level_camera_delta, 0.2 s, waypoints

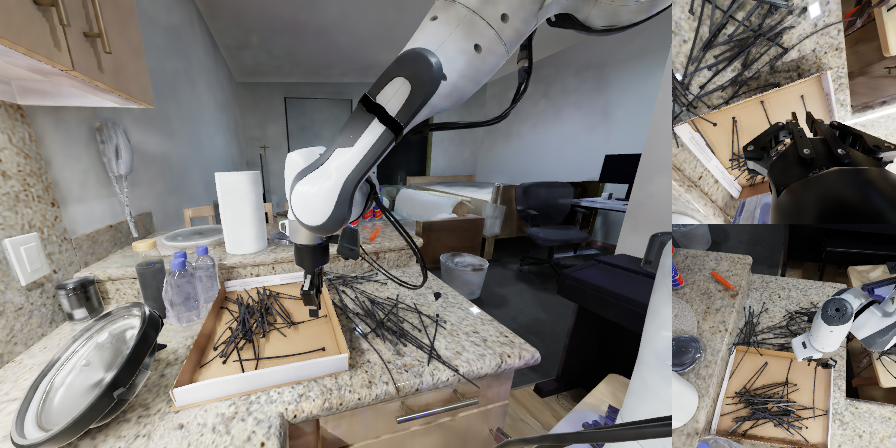R -56 315 464, 0 100 1, -10 1 -99, 20. Camera 416, -1 25 97, 100 3 0

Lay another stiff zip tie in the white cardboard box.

R590493510498550500501
